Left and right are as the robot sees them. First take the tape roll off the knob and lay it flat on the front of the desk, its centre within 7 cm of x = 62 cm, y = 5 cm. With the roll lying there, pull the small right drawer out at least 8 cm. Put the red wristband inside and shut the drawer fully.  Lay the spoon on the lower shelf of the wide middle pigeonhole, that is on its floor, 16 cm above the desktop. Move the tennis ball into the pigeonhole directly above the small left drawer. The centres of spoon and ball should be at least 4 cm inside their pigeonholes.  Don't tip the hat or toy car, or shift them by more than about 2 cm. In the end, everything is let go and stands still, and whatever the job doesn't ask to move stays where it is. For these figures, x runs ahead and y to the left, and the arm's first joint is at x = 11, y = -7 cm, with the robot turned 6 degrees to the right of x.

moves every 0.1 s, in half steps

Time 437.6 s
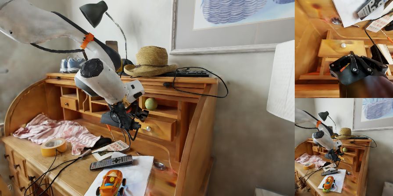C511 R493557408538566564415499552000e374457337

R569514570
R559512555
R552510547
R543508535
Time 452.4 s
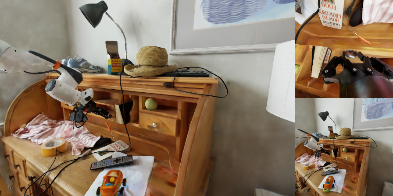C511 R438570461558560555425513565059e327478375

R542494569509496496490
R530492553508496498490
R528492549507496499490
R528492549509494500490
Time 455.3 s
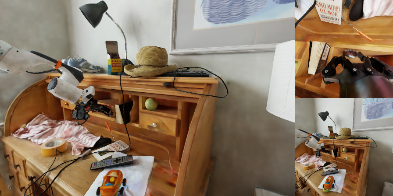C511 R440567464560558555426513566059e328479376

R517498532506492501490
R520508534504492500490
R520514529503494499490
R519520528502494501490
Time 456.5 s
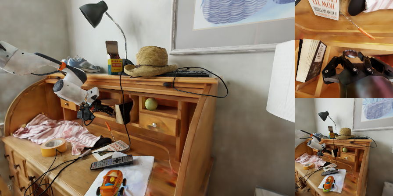C511 R443568470558557558424511564059e332482378

hold
hold
hold
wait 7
R499498497500500500514
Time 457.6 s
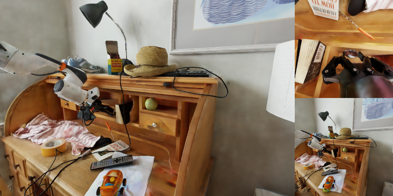C511 R443569470557557559424511564059e332482378

R499498497500500500513
R499498497500500500513
R499498497500500500507
hold
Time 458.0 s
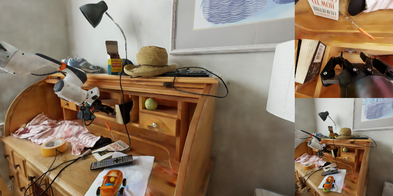C511 R443569470557557559424511564072e332482378

hold
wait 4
R496500498
R483494481495502504500
R470488463492502510500
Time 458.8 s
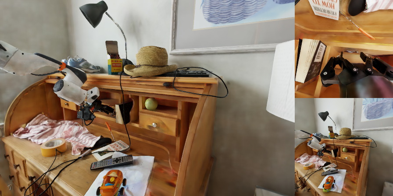C511 R442569469557558558424511564072e332481377

R451476435488504518500
R438464414486504526500
R444452390489498533500
R458436372496490537500
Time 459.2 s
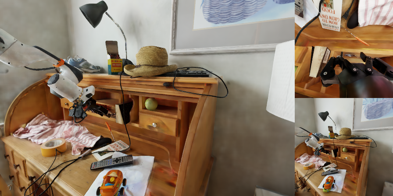C511 R435569458551569551424509564072e338468368

R486428346506478540500
R505426325512470541500e558354294
R516436313516464538500e529380306
R513450309518462537500
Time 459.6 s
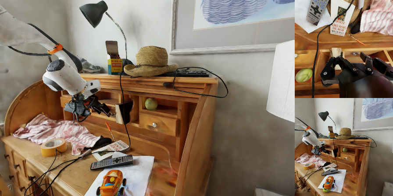C511 R440561440533574558416495554073e350451346

R532456326521466525500
R555456345524472511500
R589452371527476492500
R617452391529482477500
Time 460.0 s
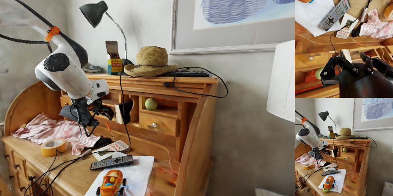C511 R447555414515569570410481539073e353443328

R638452407532484470500
R653450420535488465500
R668450448543488462500
R679456473548488462500
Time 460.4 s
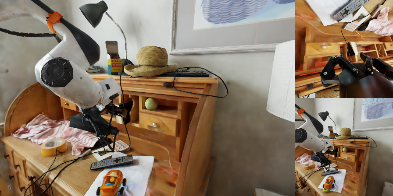C511 R465546399516550585404487526073e361445325

R680466509552488463500
R681476535555486466500
R664488551550486471500
R648496554547488473500
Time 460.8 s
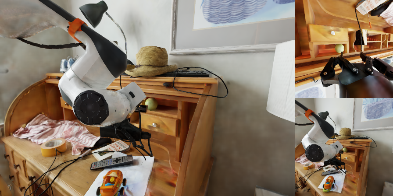C511 R485539402514521597401494516073e376456331

R610506540531492481500
R578506524518498485500
R556500510508500489500
R544490503508504490500
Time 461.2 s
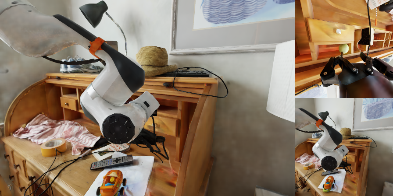C511 R492541407511513599401497512073e385465335

R538486498507504492500
R534490496507504492500
R528498495504504493500
R520504497
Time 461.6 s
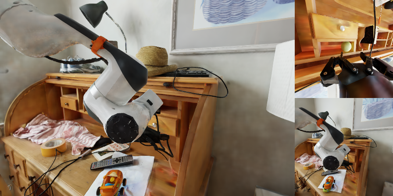C511 R495539406513511599401499513073e386466334

R509506500
R503504504
hold
R497496501
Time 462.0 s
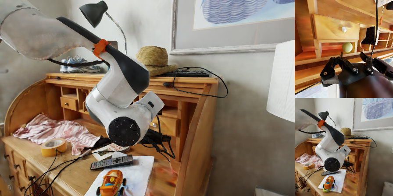C511 R497540406513510599401500513073e388468334

R498496499
R496498498
R496498498
R496498498
R496498498
R496498498
R496498498
R500500513499500502507
R505502528499498502507
R512504552499498502505
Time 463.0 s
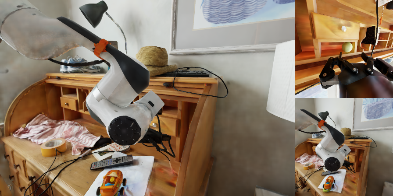C511 R497539408513509599401501513080e388468335

R519508574
R528518586498498504500
R532526591495498504500
R534528584495498504500
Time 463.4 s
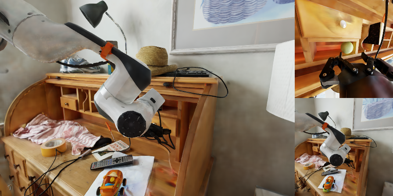C511 R497539417510508599401501510080e388471337

R534528576495500504500
R532524563
R528522552496504503500
R524520543496504503500
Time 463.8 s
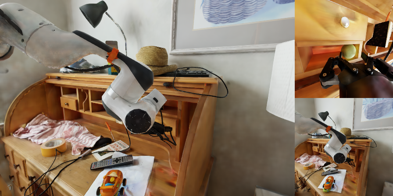C511 R499540426509509599400501509080e390476341

R523518538495504504500
R520516527495504504500
R518514521497504505500
R515514515
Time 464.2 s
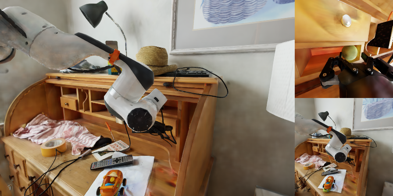C511 R500541429509509599400501509080e391477342

R514514512
R515514510
R515514510
R510512510
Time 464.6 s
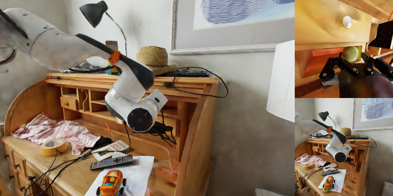C511 R501542430510510599401499510080e391478342

R507508508
R504506505
hold
hold
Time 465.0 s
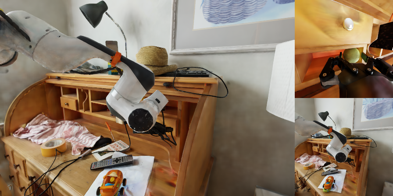C511 R502543431511510599401499511080e392479343

hold
hold
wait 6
R499498497501500498460
R499498497501500498460
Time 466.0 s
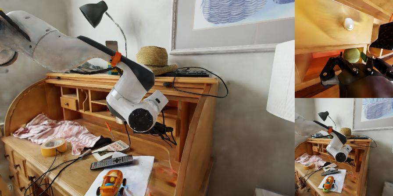C511 R502543431511510599401499511077e392479343

R498498499500500500460
R498498499498500499460
R496498498500498500460
R496498498500498500460
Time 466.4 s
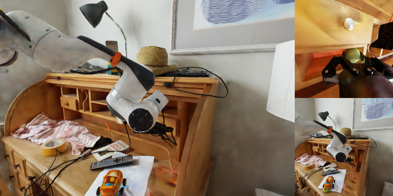C511 R502543431511510599401499511060e392479343

R496498500500498500460
R496498500500498500460
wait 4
R490496481
R482494463498498499490
R462490427493500501490
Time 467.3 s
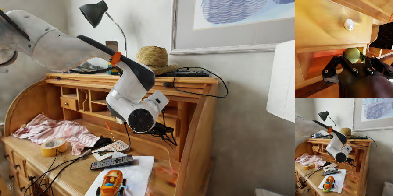C511 R502543429511511599401499511060e391478342

R447486398488500500490
R423478369478502502490
R404472354471504503490
R387464356466506504490
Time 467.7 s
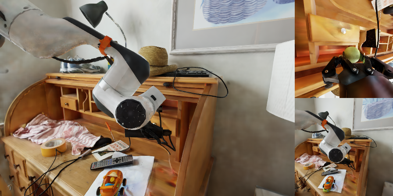C511 R496542410511523597401499512060e385466336

R374462363460510506490
R361468404458514511490
R347470442456518514490
R333474497453522520490
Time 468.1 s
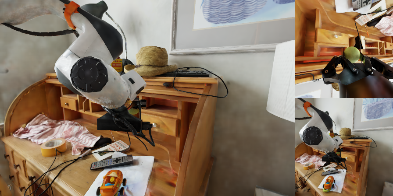C511 R480538395515545588402498518060e368449327

R322478537454524522490
R318478562453526524490
R324478568454526522490
R376480544467522514490
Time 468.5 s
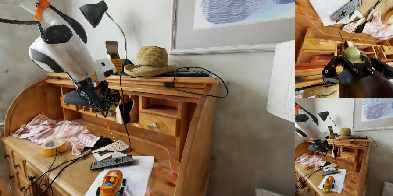C511 R454536406516568571405491529060e350440317

R397480535473522512490
R431486514479518509490
R428490520475520512490
R436488522479518509490
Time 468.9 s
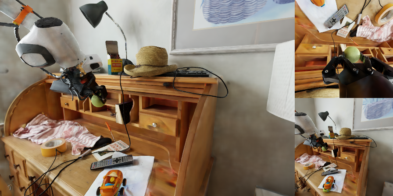C511 R440535411515579560408490537060e344438312

R416488541477522508490
R436488533484518505490
R420488545482522504490
R444490531487518502490
